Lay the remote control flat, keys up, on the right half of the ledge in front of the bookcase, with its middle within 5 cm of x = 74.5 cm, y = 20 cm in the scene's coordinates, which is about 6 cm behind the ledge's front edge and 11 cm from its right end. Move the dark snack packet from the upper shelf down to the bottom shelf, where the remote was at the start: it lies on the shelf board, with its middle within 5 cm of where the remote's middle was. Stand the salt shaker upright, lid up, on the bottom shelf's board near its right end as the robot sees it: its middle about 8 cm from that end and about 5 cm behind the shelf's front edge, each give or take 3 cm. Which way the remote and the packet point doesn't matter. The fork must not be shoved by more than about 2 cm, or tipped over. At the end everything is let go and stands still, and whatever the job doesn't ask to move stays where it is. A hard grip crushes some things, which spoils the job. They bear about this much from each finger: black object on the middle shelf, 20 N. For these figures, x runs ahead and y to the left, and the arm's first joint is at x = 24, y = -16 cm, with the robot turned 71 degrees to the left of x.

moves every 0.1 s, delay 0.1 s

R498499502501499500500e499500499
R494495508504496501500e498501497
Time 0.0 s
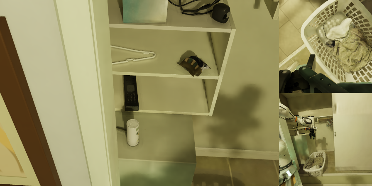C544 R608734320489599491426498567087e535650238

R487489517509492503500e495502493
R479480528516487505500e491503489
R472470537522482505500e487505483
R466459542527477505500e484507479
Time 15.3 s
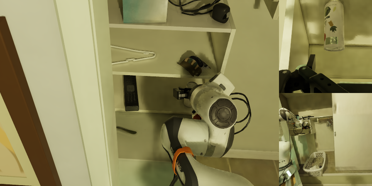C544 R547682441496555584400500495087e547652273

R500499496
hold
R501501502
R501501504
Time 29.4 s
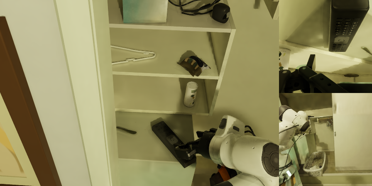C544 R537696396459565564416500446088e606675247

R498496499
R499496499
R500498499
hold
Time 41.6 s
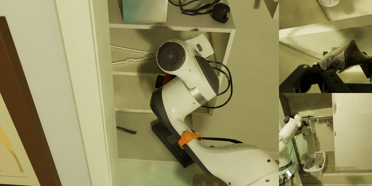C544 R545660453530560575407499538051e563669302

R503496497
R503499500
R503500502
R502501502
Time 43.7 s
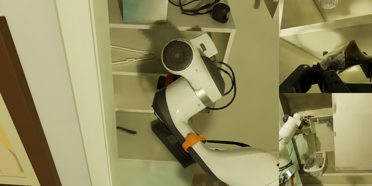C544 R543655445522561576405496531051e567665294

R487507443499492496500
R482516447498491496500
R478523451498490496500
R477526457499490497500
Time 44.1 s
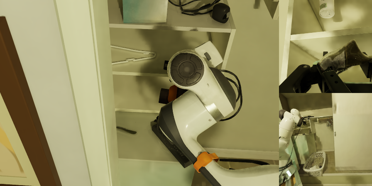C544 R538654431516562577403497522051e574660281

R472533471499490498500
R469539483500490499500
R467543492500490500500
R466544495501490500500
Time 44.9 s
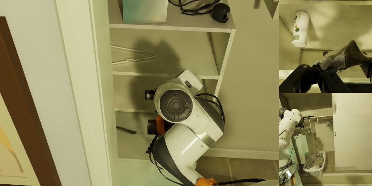C544 R521675426502563578400500502051e580661277

R465540502502493501500
R466538507502494501500
R466536512502495501500
R467534516502496501500
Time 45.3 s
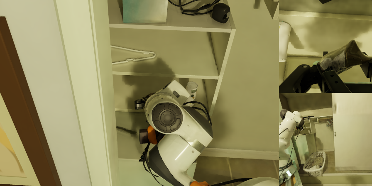C544 R512687429496563578400500495051e579662282

R469529523
R471522530
R474515535503502501500
R474512539503503501500
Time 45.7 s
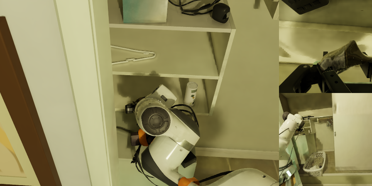C544 R504697437494563577400500492051e574665290

R475510541503504501500
R477511542503504502500
R478513543502504502500
R479514544501504502500
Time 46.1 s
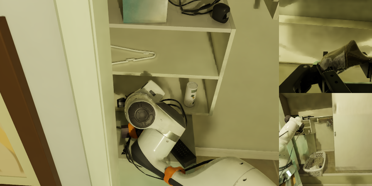C544 R497701449495561579400501494051e567671301

R480515543501505502500
R484515541501504502500
R489515539500504501500
R495513531500503501500
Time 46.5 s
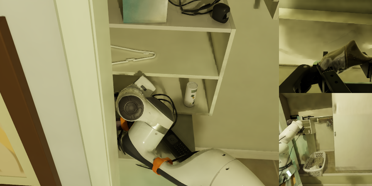C544 R492706460497561579400500496051e560679311

R498511523
R501507514
R502502508
R502499504
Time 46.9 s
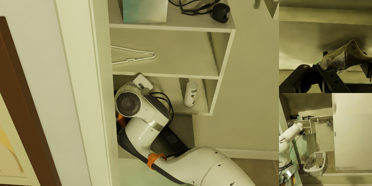C544 R491709466497561579400499497051e557684316

R501499502
R501499501501501499531
R501500501501501499531
R501500501500501500529
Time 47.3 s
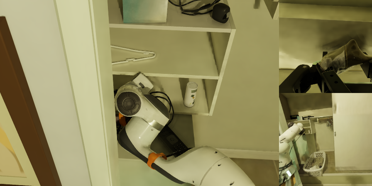C544 R492708466497560580400500497062e557684316

R500501500500501500520
R500485483500501501511
R501469465
R507456451499498501500
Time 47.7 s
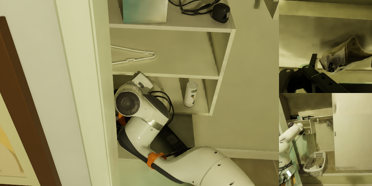C544 R491705465497560580400499497082e558682314

R516451440497496499500
R523453434496493497500
R526458432495491495500
R520479448495494495500
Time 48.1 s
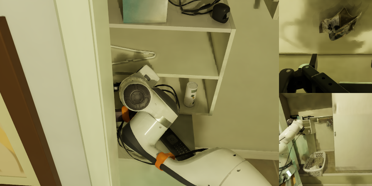C544 R494685451490560579401495491082e565674306

R512499465496496495500
R503514479497498495500
R498518486497498496500
R498515488497499497500
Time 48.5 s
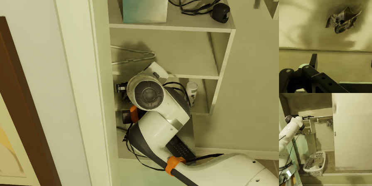C544 R497682445489562578401498488082e570669299

R501511490498499498500
R503507492
R503502494
R501499496
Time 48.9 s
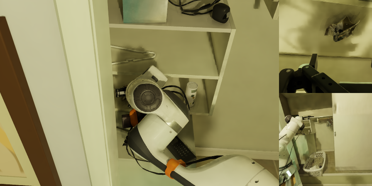C544 R498685443490564576401499488082e570669298

R498497498
R498498500
R498499501
hold
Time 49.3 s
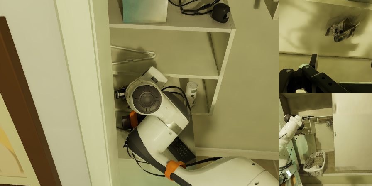C544 R497685442490563577401500488082e570667297

hold
hold
hold
hold
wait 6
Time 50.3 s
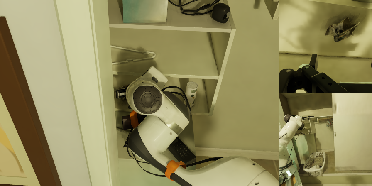C544 R497685442490563577401499487082e570668297

hold
hold
hold
hold
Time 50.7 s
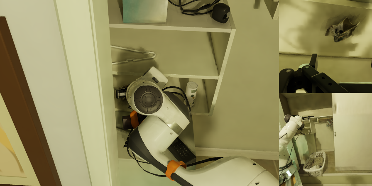C544 R497685442490563577401499487082e570668297

hold
hold
hold
hold
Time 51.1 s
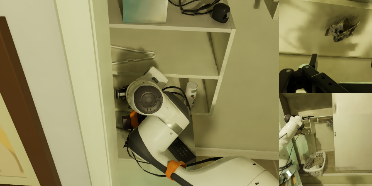C544 R497685442490563577401499487082e570668297

done
